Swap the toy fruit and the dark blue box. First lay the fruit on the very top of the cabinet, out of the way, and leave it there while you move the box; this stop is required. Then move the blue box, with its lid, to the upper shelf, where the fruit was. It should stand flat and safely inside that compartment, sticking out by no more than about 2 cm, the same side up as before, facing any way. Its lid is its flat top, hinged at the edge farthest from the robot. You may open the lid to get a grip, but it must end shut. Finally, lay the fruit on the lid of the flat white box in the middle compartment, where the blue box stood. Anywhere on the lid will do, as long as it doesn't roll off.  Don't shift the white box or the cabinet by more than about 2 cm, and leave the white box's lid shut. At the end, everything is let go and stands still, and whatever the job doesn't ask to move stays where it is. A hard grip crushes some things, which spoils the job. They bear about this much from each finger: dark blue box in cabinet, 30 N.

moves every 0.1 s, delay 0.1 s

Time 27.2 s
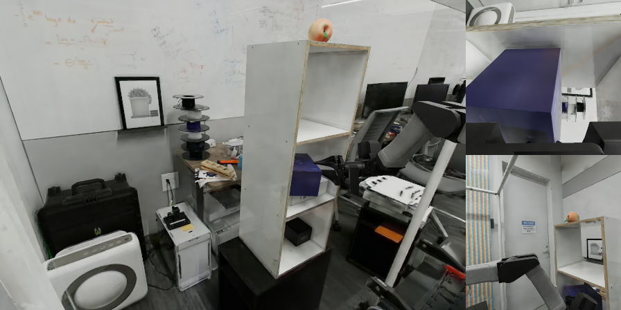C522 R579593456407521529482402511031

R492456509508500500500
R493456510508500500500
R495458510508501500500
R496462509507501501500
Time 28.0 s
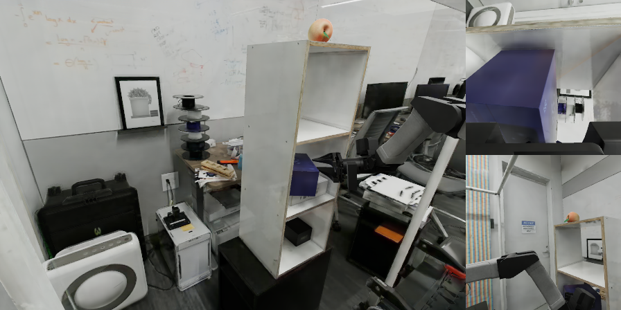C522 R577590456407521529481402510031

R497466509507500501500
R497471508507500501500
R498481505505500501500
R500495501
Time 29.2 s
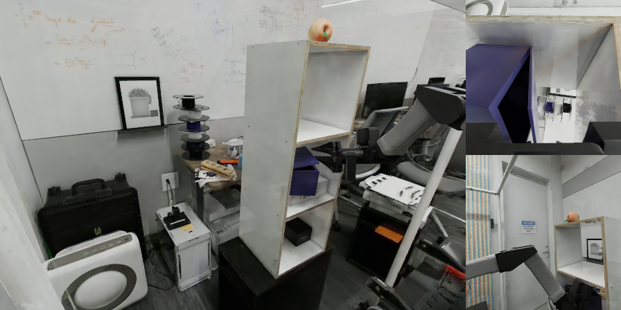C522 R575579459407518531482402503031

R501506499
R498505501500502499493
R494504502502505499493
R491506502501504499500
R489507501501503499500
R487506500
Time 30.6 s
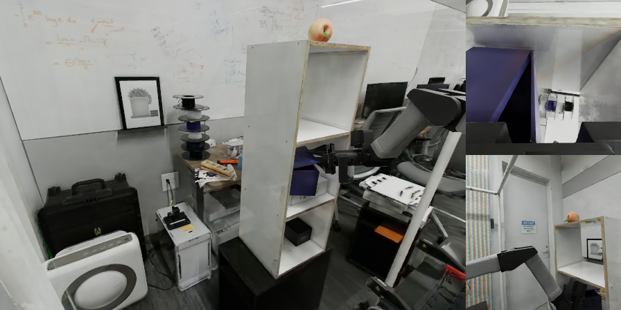C522 R570581459408519534481402503024

R497504502
R497504502
R497504501
R497501501
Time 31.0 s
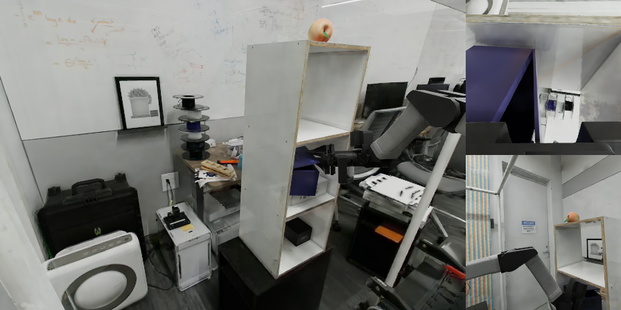C522 R570582459408519534481402503024

R498499501
R499497501
R500498501
hold
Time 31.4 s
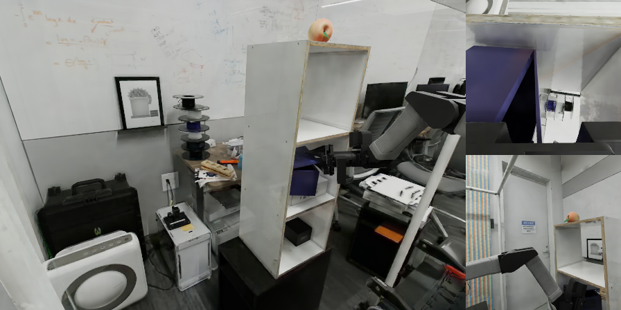C522 R569582459408519534481402502024

hold
R501500500500500500495
R501500500500500500495
R501500500500500500490
R501500500500500500491
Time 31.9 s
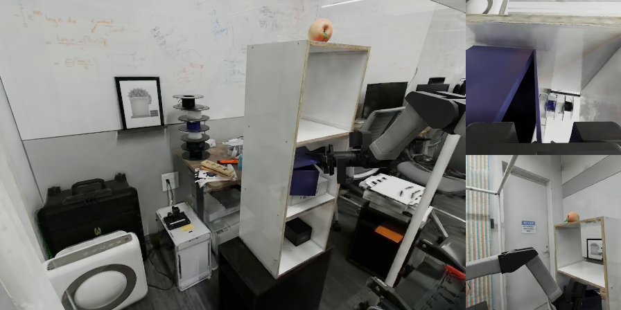C522 R569582459408519534481402502016

R500500500500500500493
hold
hold
hold
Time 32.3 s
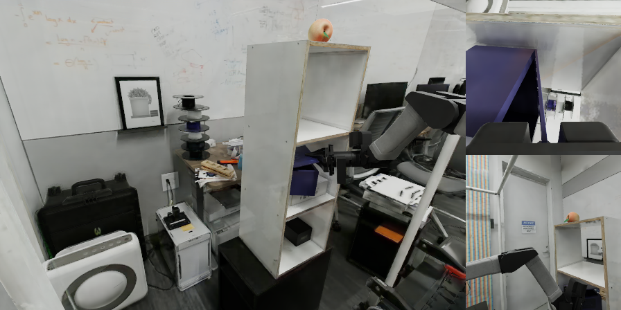C522 R570582459408519535480402502005

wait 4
R501500500500500500495
R501500500500500500495
hold
hold
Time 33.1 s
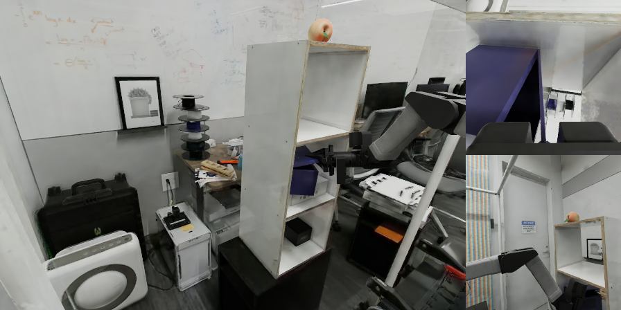C522 R570582460409519535480402503003

hold
R510496499501507502504
R520494498501516503500
R526490494502523504500
R528479495502527505500
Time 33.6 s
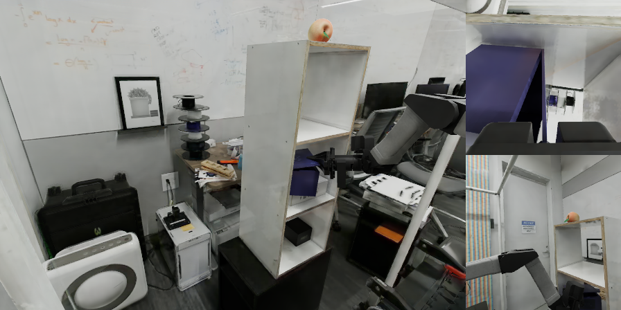C522 R572585457410518541481402503002

R530469497501530505500
R531465497501533505500
R531458493503534505500
R532452491505534505500
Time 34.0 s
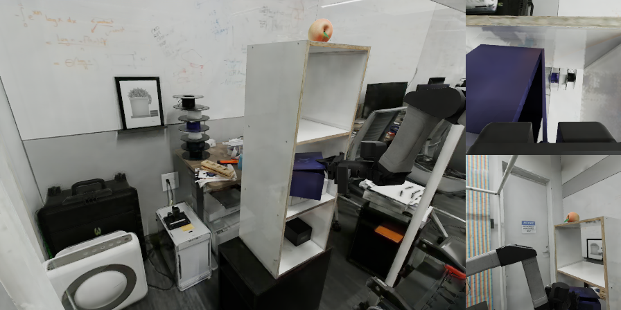C522 R579584451422518560484402509002

R532446486507531504500
R532442484508529503500
R532443482508522501500
R531448480506516500500
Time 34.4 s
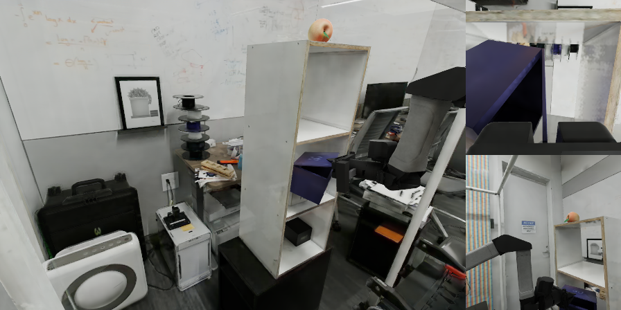C522 R586578442441520578486402514002

R530452477505510499500
R529455473505505498500
R522458482506503499500
R522457481507502498500
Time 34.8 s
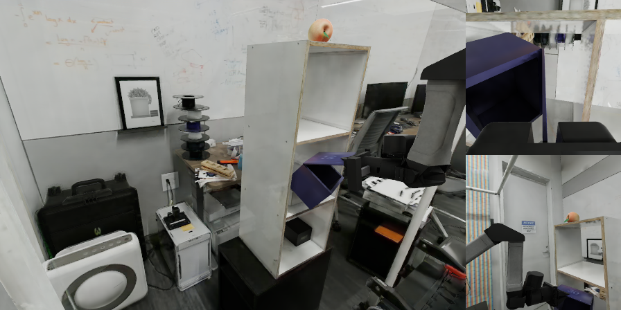C522 R593574432449526582485403521002

R521456478507501497500
R518456476507500497500
R519454476507498497500
R520454476507497497500
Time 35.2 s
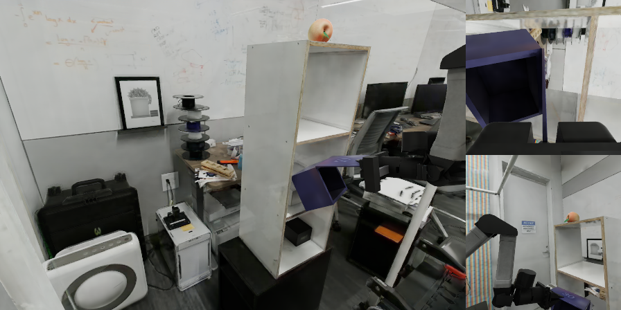C522 R600571422452531582483405526002

R520456475506496497500
R520458474505496497500
R519462472503495497500
R518466469501495497500
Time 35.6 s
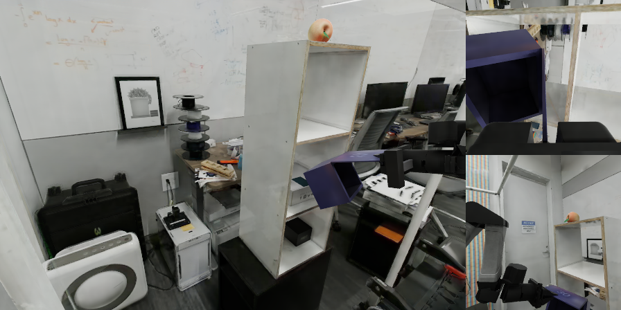C522 R608563414454532583482405527002

R522463466499495497500
R524460462497495497500
R522449466497495497500
R516444473497496497500
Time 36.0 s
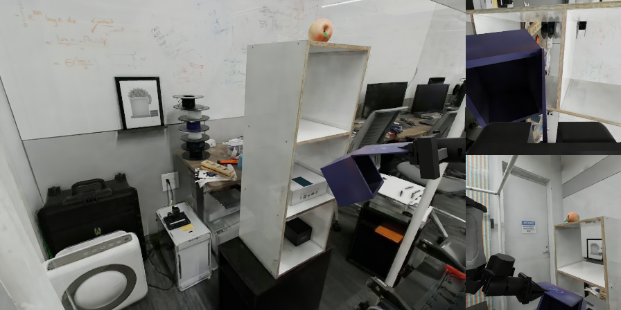C522 R618551405455534583481406528002

R503442486497495498500
R494444497496495498500
R487444512496496499500
R484442518498497498500
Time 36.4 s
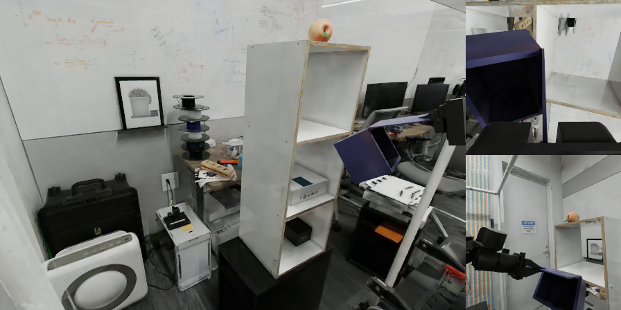C522 R622529403456533583479406526002

R480445524
R480448528500500498500
R482458531
R485472533500503499500
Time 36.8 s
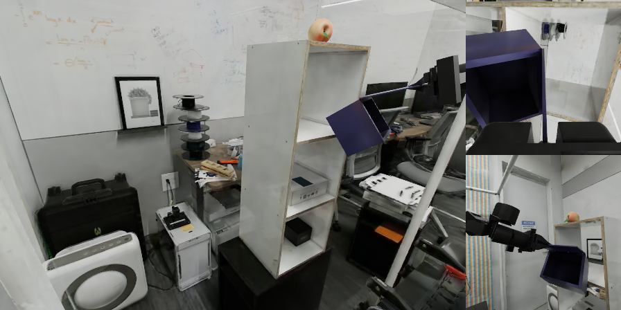C522 R615510413452532582477405523002

R488483530499503499500
R487486530500503500500
R485482532502503500500
R485477530505502500500
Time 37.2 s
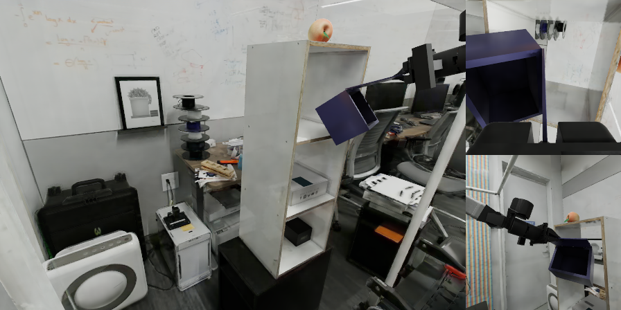C522 R610507424452534581476406525002

R481478530506502500500
R478481531506502500500
R482483525506502500500
R480488523506502501500
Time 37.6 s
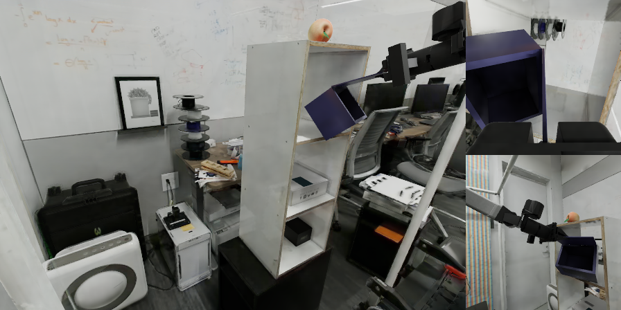C522 R603506434452534581475406525002

R479492523506503501500
R474498527505503501500
R471503528504503500500
R483498519504503500500
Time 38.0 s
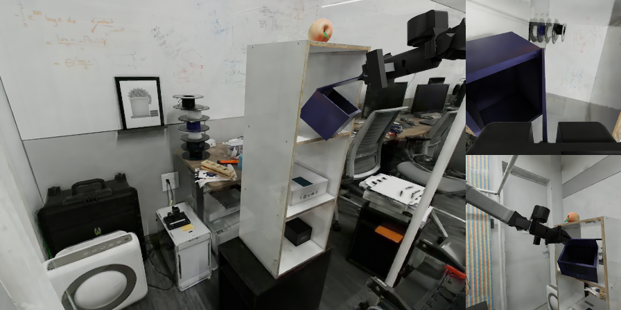C522 R594509441451534581475406524002

R483498519503504500500
R481498521503504501500
R474501526503503500500
R469505526502502500500
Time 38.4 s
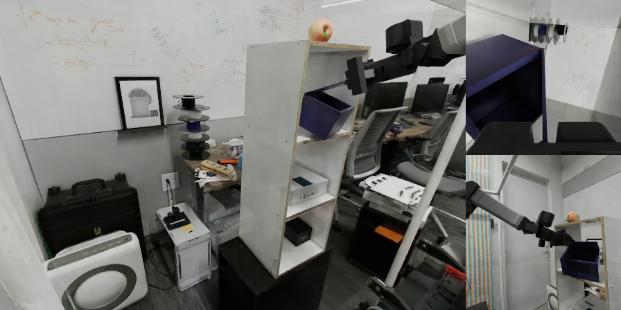C522 R587514448453535581474407525002

R472504523503502500500
R476502521503502501500
R486496513503502501500
R489496512504502501500
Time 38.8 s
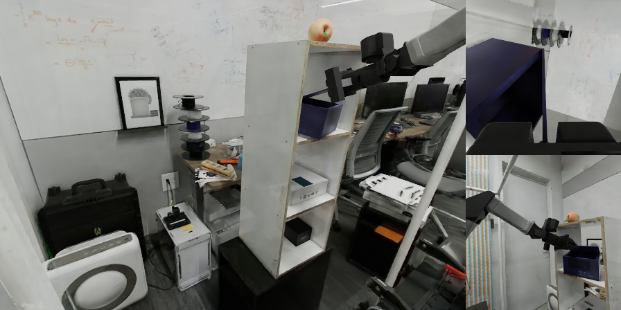C522 R578520455453537580472407526002

R489496511504502501500
R487497512504502501500
R490495509504501501500
R492497507503501501500
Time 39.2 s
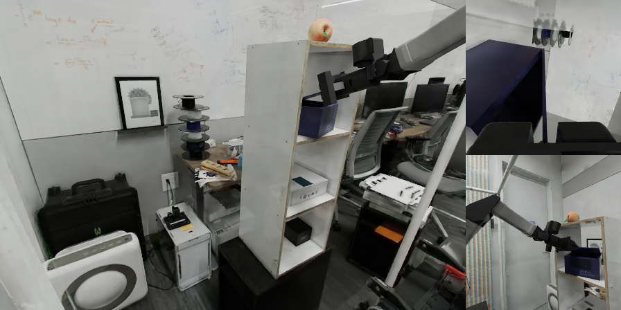C522 R575522458454536581472407525002

R493498506
R492500507
R492502506
R492504505
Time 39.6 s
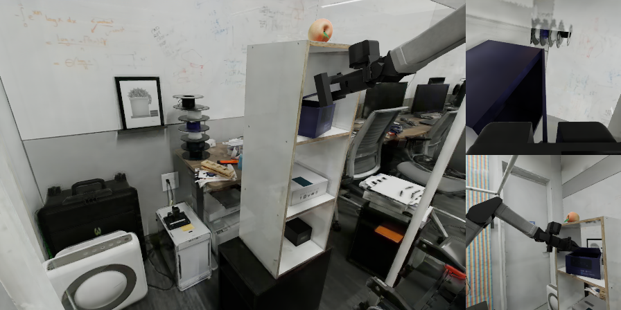C522 R574523460453535581473407524002

R492505504
R493506504
R494505502
R496505501
